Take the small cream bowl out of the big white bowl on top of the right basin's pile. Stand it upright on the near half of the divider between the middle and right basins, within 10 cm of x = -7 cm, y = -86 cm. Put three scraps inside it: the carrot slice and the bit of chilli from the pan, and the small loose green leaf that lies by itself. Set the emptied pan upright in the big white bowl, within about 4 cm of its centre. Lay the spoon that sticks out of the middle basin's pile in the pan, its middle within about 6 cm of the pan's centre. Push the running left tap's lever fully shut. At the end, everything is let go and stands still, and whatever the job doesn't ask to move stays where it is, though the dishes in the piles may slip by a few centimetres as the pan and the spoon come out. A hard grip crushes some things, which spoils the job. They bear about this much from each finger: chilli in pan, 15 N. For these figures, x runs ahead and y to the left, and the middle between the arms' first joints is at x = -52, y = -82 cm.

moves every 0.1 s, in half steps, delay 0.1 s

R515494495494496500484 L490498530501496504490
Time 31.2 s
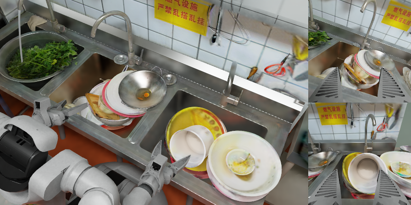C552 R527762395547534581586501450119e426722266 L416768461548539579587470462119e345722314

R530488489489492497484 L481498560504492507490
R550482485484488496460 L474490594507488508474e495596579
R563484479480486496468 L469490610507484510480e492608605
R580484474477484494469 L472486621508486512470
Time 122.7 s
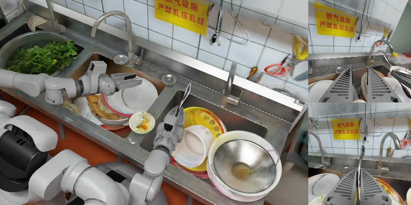C552 R533740430533524591594500466009e464762299 L487726460584531545552482416045e333693439

R530486476492504502492e549514552 L450516507519496507500e469476459
R527490479492504502492e552508534 L461524501512496507500
R532492476492506502492 L465544494507498508500
R532492476492506500492 L469538495504498507500
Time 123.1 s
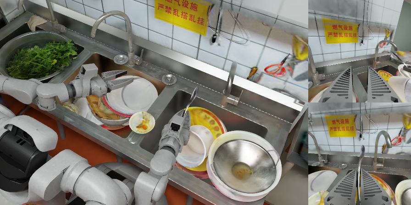C552 R538738425534531589593501464009e474764308 L479723463582524552555496416045e326688431

R535498477490506501492 L467550495503498510500
R538498474488506502492e615470465 L477550494498500509500e478546475
R543496470488508502492e603466469 L488544495494500506500e485554486
R558494464488508502492e600460470 L496512501
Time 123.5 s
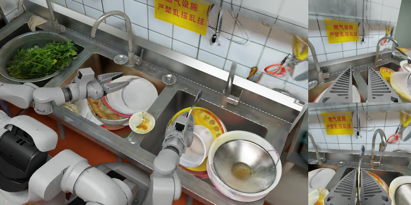C552 R541738421535536586593501462009e491761303 L475728462581526553555500417045e322692426

R569496458487510504492
R573500457485510505492 Le496544493
R575500456485510505492e577426431 Le495558491
R593506447483512507492e573408417
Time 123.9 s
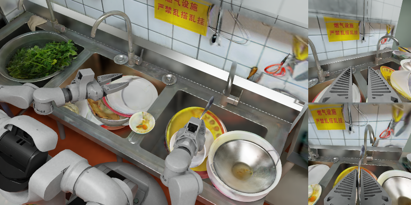C552 R553738413538545581590501457009e509751297 L475729462580526554556500417045e321698425

R604522437478514511492
R609538433476514511492 Le501554489
R610546435476514509492e541424463 Le502566485
R597566441478510511492e527438465
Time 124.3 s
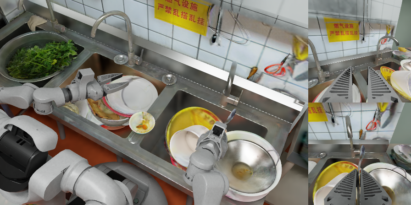C552 R570741403540557572587501451009e520738287 L475729462580526554555500417045e321703423

R594586446478510511492
R585598449481510512492
R576600456483510512492e509472487 Le503540491
R561588467488508508492e503468476 Le503540491
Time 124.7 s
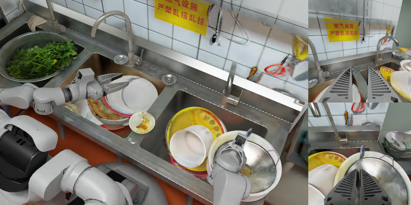C552 R590758392539570559583501445009e524729283 L475729462580526554555500417045e321708422

R548588471489506505492
R527572479492504502492
R517552488e494486481
R509528495e497484482
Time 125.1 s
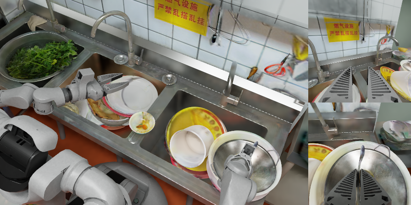C552 R597773388538575554582500442009e524726281 L475729462580526554556500417045e321712421

R506518492
R509502495
R510500497
R509500495
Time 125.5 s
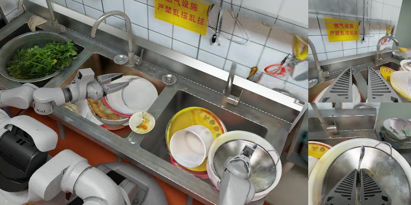C552 R597775387538575554582500442009e524724279 L475729462580526554555500417045e321712421

R507500496
R506500498
R504498499
hold
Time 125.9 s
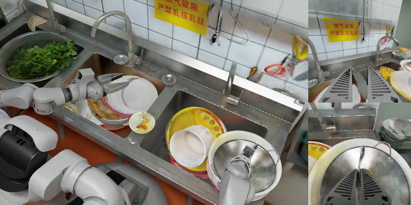C552 R598776387539575554581500442009e524724278 L475729462580526554555500417045e321712421

hold
hold
R502504499
R502508499
R498512501
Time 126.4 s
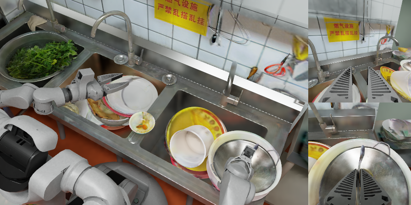C552 R599775387539575554581500441009e524724278 L475729462580526554555500417045e321712421

R494518502e500488492
R494516502e502486491
R494514500
R494512502
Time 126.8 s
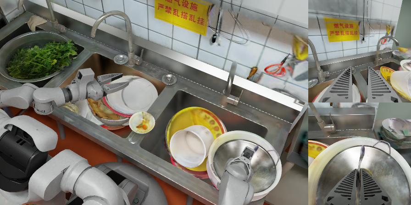C552 R599778387540575553581499441009e523723277 L475729462580526554555500417045e321712421

R496510501
R496514499
R496516499
R496516499
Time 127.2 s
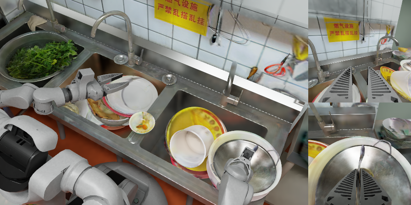C552 R599779387540575554581499441009e523723277 L475729462580526554555500417045e321712421

R496516499
R496516499
R496516501
R496516501
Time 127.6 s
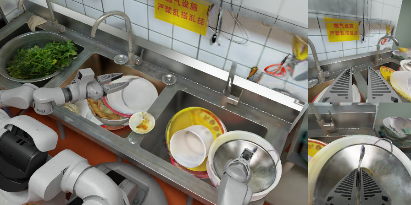C552 R599780387539575554581499441009e522724276 L475729462580526554555500417045e321712421

R496514501
R496514499
R500500500500500500492
R500500500
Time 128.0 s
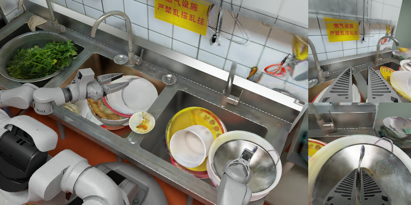C552 R599782387540574554581499441009e522724276 L475729462580526554555500417045e321712421

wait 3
R498502499500500500524
R498502499500500500524
R498502501500500500520
hold
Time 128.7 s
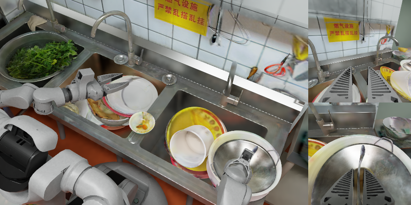C552 R599782387540574554581499441030e522724276 L475729462580526554555500417045e321712421

hold
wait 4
R494490494
R489480485
R482466474
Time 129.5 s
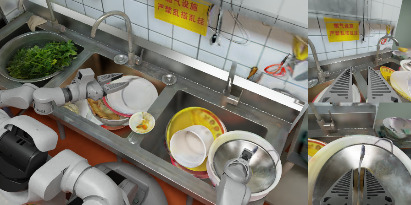C552 R599780387540574554581499441032e521724276 L475729462580526554555500417045e321712421

R474460468502498499500
R462444464508496498500
R452434458511494495500
R446422454516492491500e427496430
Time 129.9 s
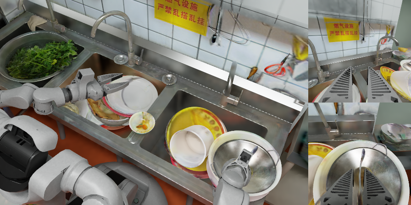C552 R593768382541570558582499443032e516725270 L475729462580526554555500417045e321712421

R442416453518492490500e412492424
R447430456516494491500
R455440463514494492500
R477466480509496495500
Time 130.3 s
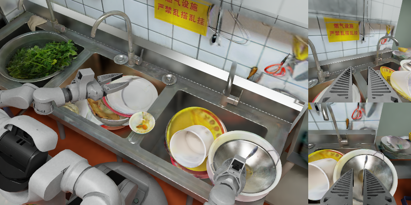C552 R583751374542560568585500448032e502725260 L475729462580526554555500417045e321712421

R495492489
R501498496
hold
hold
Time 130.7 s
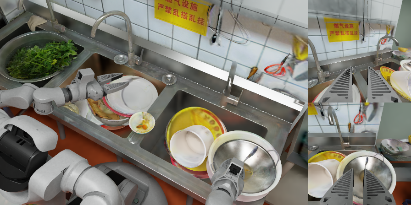C552 R581749373542557570586500449032e497726257 L475729462580526554555500417045e321712421

hold
hold
hold
hold
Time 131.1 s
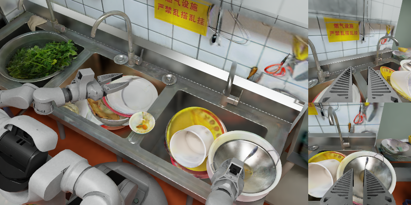C552 R581749372542557570586500449032e497726257 L475729462580526554555500417045e321712421

hold
hold
hold
hold
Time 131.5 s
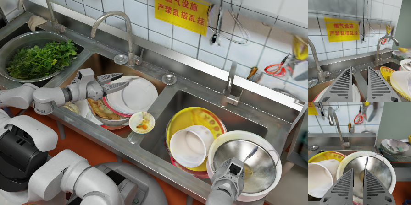C552 R581749372542557570586500449032e497726257 L475729462580526554555500417045e321712421

hold
hold
hold
hold
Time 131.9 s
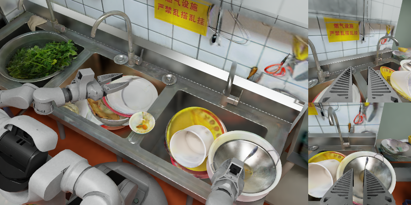C552 R581749372542557570586500449032e497726257 L475729462580526554555500417045e321712421

done
